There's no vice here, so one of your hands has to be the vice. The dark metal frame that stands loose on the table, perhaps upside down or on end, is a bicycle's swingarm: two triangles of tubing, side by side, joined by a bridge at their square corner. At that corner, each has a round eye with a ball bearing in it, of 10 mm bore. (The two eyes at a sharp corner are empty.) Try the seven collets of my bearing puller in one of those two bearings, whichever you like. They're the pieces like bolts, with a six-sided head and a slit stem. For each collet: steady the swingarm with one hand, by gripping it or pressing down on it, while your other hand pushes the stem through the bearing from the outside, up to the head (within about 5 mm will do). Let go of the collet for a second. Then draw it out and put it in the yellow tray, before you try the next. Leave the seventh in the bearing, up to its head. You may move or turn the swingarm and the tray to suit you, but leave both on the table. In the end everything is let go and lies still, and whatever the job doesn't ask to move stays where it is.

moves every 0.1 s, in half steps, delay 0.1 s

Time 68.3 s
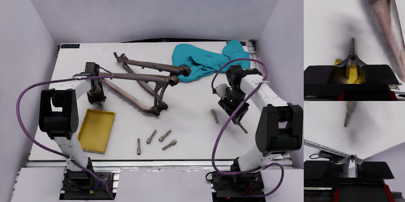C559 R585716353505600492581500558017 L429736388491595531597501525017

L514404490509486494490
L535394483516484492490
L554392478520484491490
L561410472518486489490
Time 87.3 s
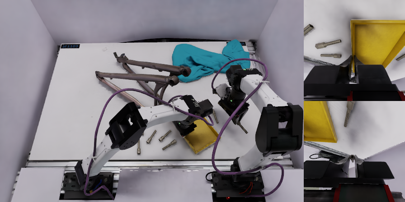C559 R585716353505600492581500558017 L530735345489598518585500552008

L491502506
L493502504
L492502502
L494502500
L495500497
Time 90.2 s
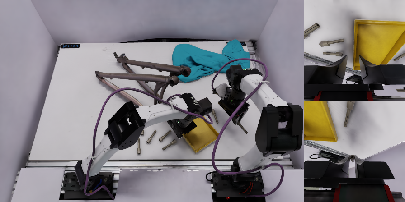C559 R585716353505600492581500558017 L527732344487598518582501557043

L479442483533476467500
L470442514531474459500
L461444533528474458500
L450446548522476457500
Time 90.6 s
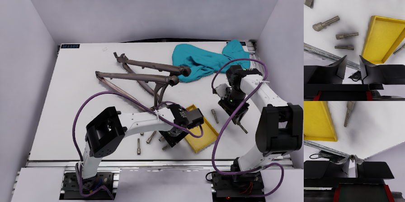C559 R585716353505600492581500558017 L519726336495596527577487563043

L447444559520480458500
L455450559517484461500
L457460556513492464500
L458466554510500465500
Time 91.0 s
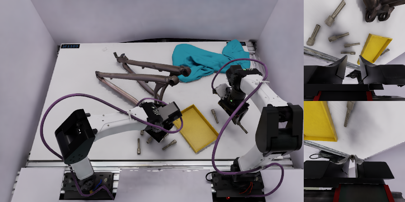C559 R585716353505600492581500558017 L507721343506594533565471570043

L450472556508504465500
L470474543507506471500
L474476544508510473500
L475482548508514473500
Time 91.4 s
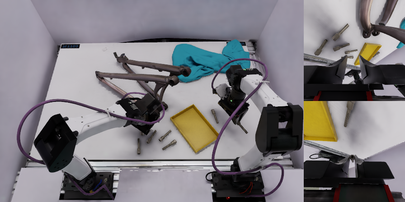C559 R585716353505600492581500558017 L496719351515592535557463573043

L459490556507514471500
L467488548508512475500
L475484548510516475500
L482484552512520474500
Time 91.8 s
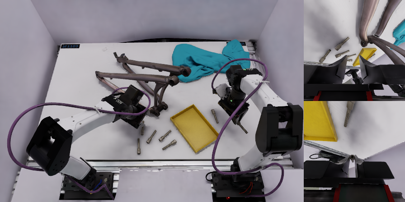C559 R585716353505600492581500558017 L487720358523591535553459574043

L474488558512520474500
L477490549512516481500
L490496540510518483500
L498502533508520483500
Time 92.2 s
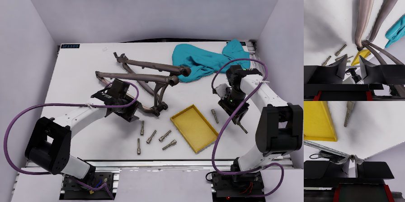C559 R585716353505600492581500558017 L481719366531588537551452572043

L496508534504518484500
L492506535507514486500
L499500529507512488500
L507496527510512489500
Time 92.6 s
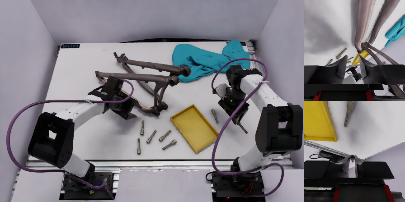C559 R585716353505600492581500558017 L478721369536587534551451570043

L511498528510510489500
L511502528508510492500
L512502530508508492500
L510500532510508491500
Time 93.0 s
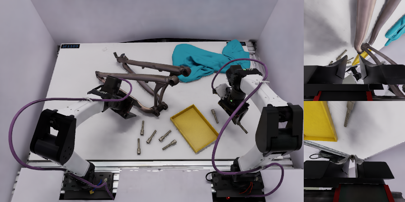C559 R585716353505600492581500558017 L478723370539586533552450569043

L510494531510506491500
L511488528512506491500
L512484524510506491500
L514484521511506493500
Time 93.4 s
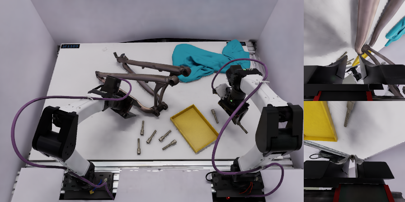C559 R585716353505600492581500558017 L477725372540586533552450569043

L511486520509506494500
L511486520509506494500
L509486520509504494500
L508488516507504496500
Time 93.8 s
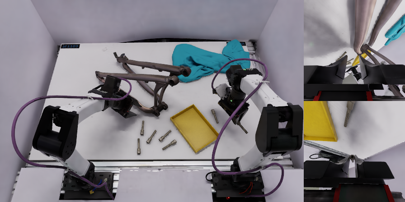C559 R585716353505600492581500558017 L478724373541585533552448568043

L505490511505502497500
L503496505
hold
hold
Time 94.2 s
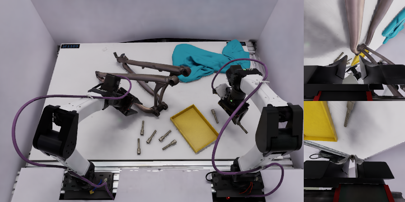C559 R585716353505600492581500558017 L479723375544583535552445565043

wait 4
L501512506
L505522513
L513532517
L518530520
L520522520
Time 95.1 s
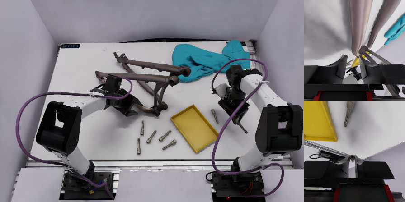C559 R585716353505600492581500558017 L479727375543584533553447566043

L517510518
L515506517
L516506514
L518510512
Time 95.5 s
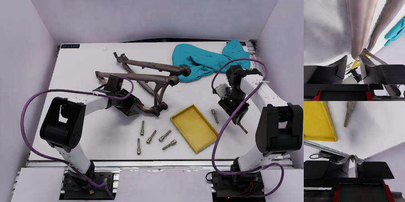C559 R585716353505600492581500558017 L480730378543583534552446566043

L518512512
L517512510
L515512511
L513508509
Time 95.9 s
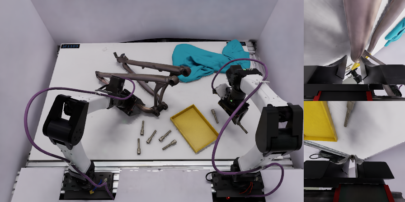C559 R585716353505600492581500558017 L482732379544583534552446566043

L510504506
L507500504
L507498504
L505498503
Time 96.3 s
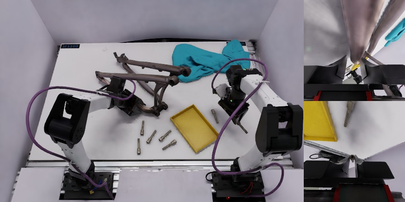C559 R585716353505600492581500558017 L482733379544583534552445565043

L507498502
L505498503
L503498503
hold
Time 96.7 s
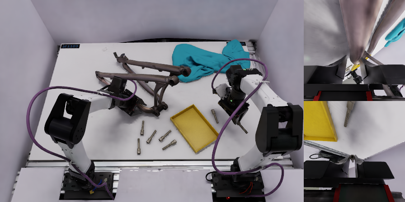C559 R585716353505600492581500558017 L483733379544583535552445566043

hold
hold
hold
hold
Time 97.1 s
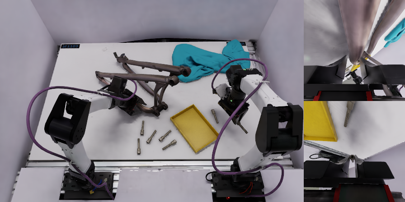C559 R585716353505600492581500558017 L483733380543583535552445566043

L500500500500500502460
L502502501500500502460
L501504498499500502470
L499504496496498501470
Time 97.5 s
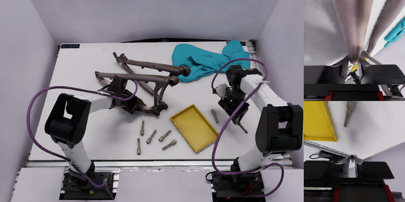C559 R585716353505600492581500558017 L483733380543583536552445565030

L499504496496498499470
L499504496
L499504496
L500504498
L500504498
L500504498
L500504498
L499504496
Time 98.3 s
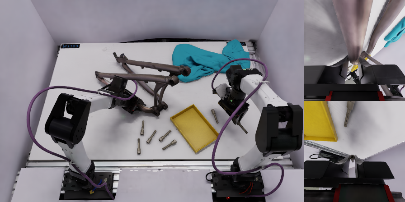C559 R585716353505600492581500558017 L483733380543583536552445565030

L499504496
L499504496
L500504498
L501504496
L501504496
R486498495502492501490 L501504496
R474498488505482503490
R455494478508468506490
R441492472512456507490 L500504498
R433492472515448509490 L500502498
R430496475515446509490 L499502496
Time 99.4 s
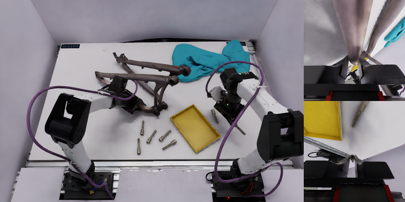C559 R580715349505600496573499569017 L483733380543583536552445565030

R430500475514446507490 L499504496
R428502477512446507490 L499504496
R428504477514446505490 L499502496
R427504481514448505490 L501502496
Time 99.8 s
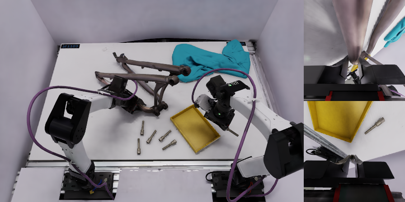C559 R569714344503600503551496586017 L483733381543583536552445565030

R427506481514448505490 L501502496
R426506486515448502490 L501502496
R425508488515448500490 L499502496
R424506493516448500490 L499502496
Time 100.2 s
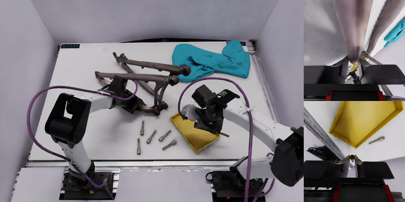C559 R558714340499600508526492596017 L483733381543583536552445565030

R425506497518448497490 L499502496
R424508501517448496490 L499502496
R421508506517448494490 L499502496
R417508513516448492490 L499502496
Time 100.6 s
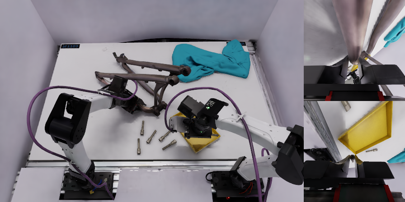C559 R546714337496599513500487599017 L483733381543583536552445565030

R408502521519448493490 L499502496
R400494528520448497490 L501502496
R394492531520446497490 L501502496
R394494529517446496490 L499502496
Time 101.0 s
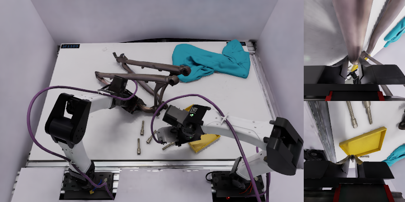C559 R535716336498599516474484595017 L483733381543583536552445565030

R394498529517444494490
R394500529517442494490
R396502529515442494490
R394504529515442494490
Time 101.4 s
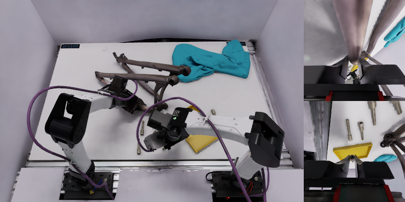C559 R521717338498598519450483585017 L483733381543583536552445565030

R393510527513440495490
R393516525513440495490
R399524524511440495490
R405526522509444496490
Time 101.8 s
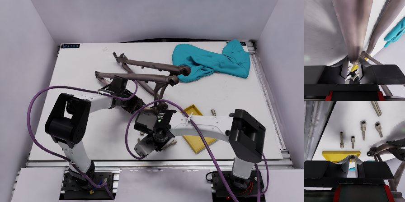C559 R508720341497598520429484568017 L483733381543583536552445565030

R421520520510454498490
R430518518508460500490
R438514516507466502490
R444514514507470504490
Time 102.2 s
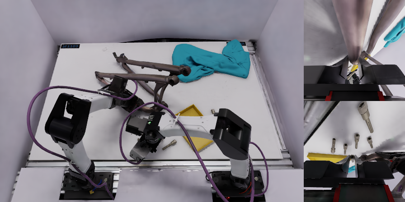C559 R500725343496598520416486553017 L483733381543583536552445565030

R448514513507474504490
R453512512505478505490
R459506508505484505490
R461506510505486505490
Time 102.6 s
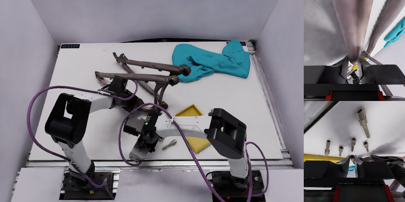C559 R496728344495598520411487544017 L484733381543583536552445565030

R464506511503488505490
R466510511503490505490
R466514513503490505490
R470510512503492505490
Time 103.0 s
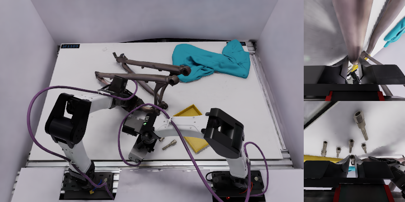C559 R494729345495598520410487541017 L484733381543583536552445565030

R474504511503492505490
R475500508503494505490
R477498508503496505490
R477498508503496505490
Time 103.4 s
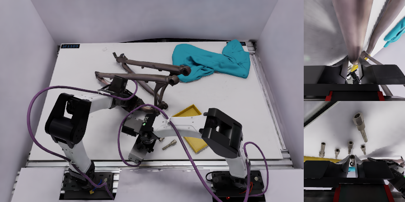C559 R494730345494598520409487539017 L484733381543583536552445565030

R477498508503496505490
R481498507503498505490
R487500505
R495500503
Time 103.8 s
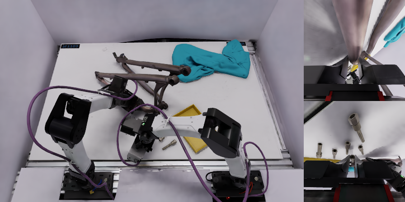C559 R491730346492597521409484538017 L484733381543583536552445565030

hold
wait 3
R501500512
R503500520502500501490
R502500524
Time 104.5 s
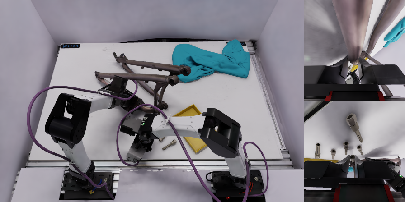C559 R490730346491597522409483537017 L484733381543583536552445565030

R504500524
R506502525502500501490
R506502523
R505502521503500503490
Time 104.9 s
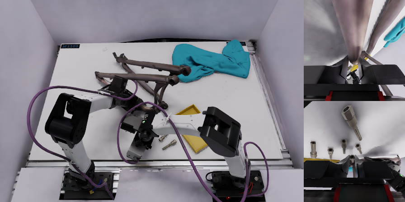C559 R490730349490597522409482537017 L484733381543583536552445565030

R507504519
R507504519
R509506512
R510506508
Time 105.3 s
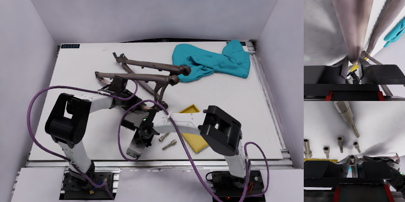C559 R490730352488596524409480536017 L484733381543583536552445565030

R509506504
R509506502
R511506501
R511508501
R511506501
R511506501
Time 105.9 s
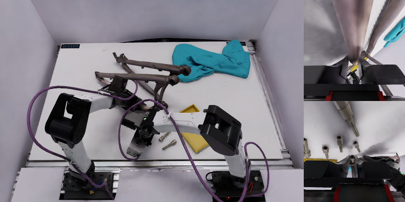C559 R490730352488596524409480536017 L484733381543583536552445565030

R510506499
R508506498
R503504497
hold
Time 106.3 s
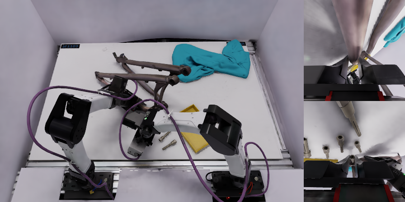C559 R491731353489597524409481537017 L484733381543583536552445565030

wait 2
R501498498
R501498496
R504498499
R505496503
R503496505498500500490
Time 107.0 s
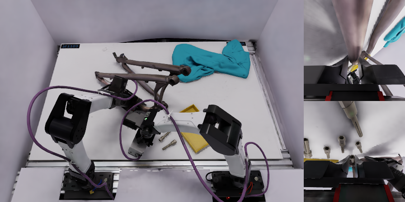C559 R492731352490597523409481537017 L484733381543583536552445565030

R504494507
R504492509
R504494509498500500490
R504494507
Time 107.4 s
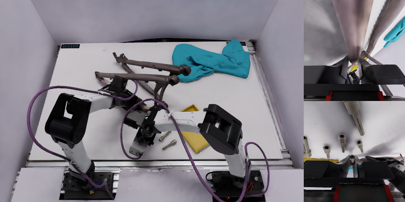C559 R493731354490597523409482537017 L484733381543583536552445565030

R506494507
R505496505498500499490
R505496503
R504496501
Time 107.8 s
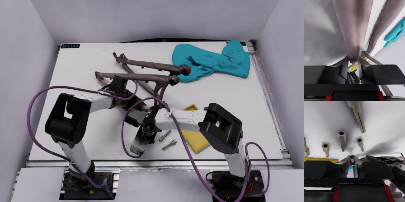C559 R493731355491597523409482537017 L484733381543583536552445565030

R504496501
R504496499
R504496499
R503496497
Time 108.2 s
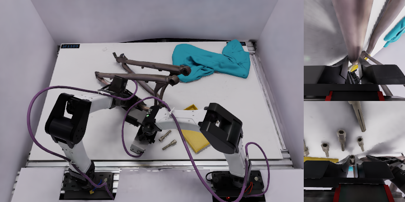C559 R494731355491597523409482537017 L484733381543583536552445565030

R503494495
R502496493496506501490
R502496493496508501490
R500494492497512505490
R498494492498516507490
R498494492498514507490
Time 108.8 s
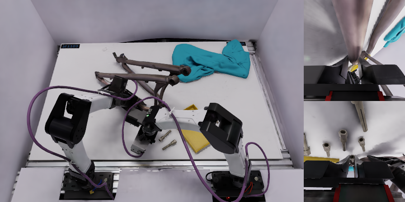C559 R494732355492597523409483538017 L484733381543583536552445565030

R499494494497512505490
R498494492497510503490
R500494492497508503490
R500494492497508503490
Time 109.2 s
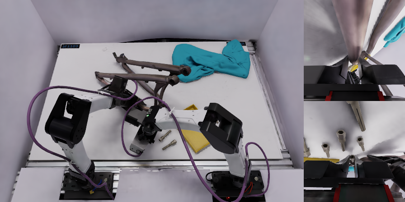C559 R494731355491597523410482540017 L484733381543583536552445565030

R500494494497508503490
R500494494496506501490
R502496493
R504498493
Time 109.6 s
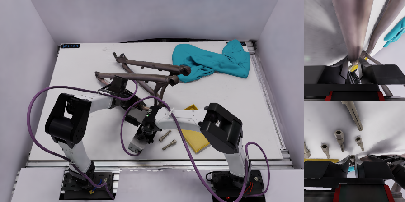C559 R493731355490597523412480543017 L484733381543583536552445565030

R505498497
hold
R501496504
R501496504
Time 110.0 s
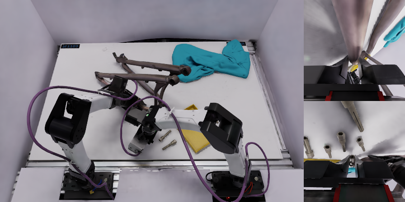C559 R494731354490597521413482545017 L484733380543583536552445565030

R501496504
R500496502
R500496502
R499498502
R499496504
R499498504
R499498502
R496500501504498501490
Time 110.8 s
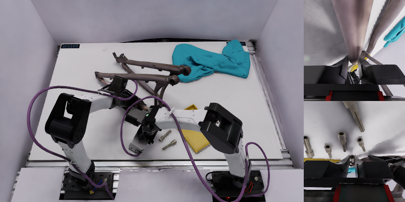C559 R494731354491597521412482544017 L484733380543583536552445565030

R494502501504494501490
R491500504504492501490
R487500507507488502490
R486498510507488502490
R484498510507488504490
